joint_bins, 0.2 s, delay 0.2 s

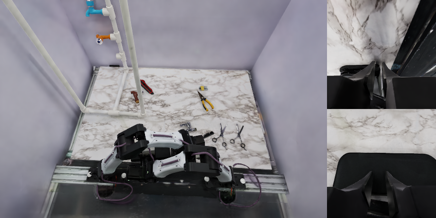R joints 92 119 70 -23 66 72, 126 99 43, 90 15 -40, 15 -99 -3, 26. L joints -73 123 88 -56 0 10, 109 -41 14, -1 2 -100, -99 -11 1, 13. Camera -182 -9 999, 52 3 -85, 4 -100 -1

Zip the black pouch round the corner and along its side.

128 128 128 128 128 128 76 131 130 132 125 128 131 0
